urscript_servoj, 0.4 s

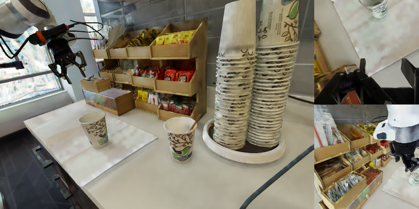R joints -34 0 68 -114 -26 97 -17, 462 176 218, 2 -49 -87, -85 45 -28, 61. Camera 213 -511 335, 66 64 -39, 66 -74 -11
servoj([-0.5883, -0.0005, 1.1807, -1.9907, -0.4550, 1.6905, -0.2894])
rq_move(79)

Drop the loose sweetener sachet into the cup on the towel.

servoj([-0.5540, 0.2329, 1.1826, -1.7598, -0.3821, 1.7009, -0.0270])
rq_move(127)
